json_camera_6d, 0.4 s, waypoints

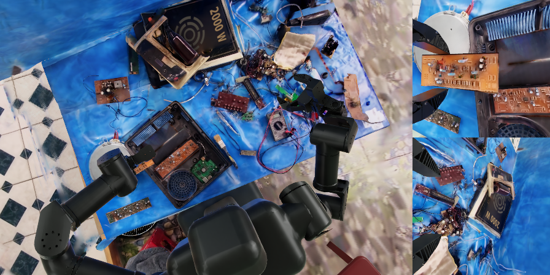R 287 -191 1215, -63 -45 63, 63 -77 7, 94. L -312 133 1304, -12 15 98, 53 85 -7, 63. Camera 1401, 0 -8 -100
{"right": {"position": [0.287, -0.191, 1.215], "rotation": [-0.460, -0.442, -0.770, 0.630, -0.774, 0.068], "gripper": 0.094}, "left": {"position": [-0.312, 0.133, 1.304], "rotation": [0.842, -0.508, 0.181, 0.526, 0.848, -0.068], "gripper": 0.063}}

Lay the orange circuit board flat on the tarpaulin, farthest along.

{"right": {"position": [0.287, -0.191, 1.215], "rotation": [-0.460, -0.442, -0.770, 0.630, -0.774, 0.068], "gripper": 0.094}, "left": {"position": [-0.401, 0.260, 1.312], "rotation": [0.916, -0.363, 0.172, 0.381, 0.921, -0.084], "gripper": 0.060}}
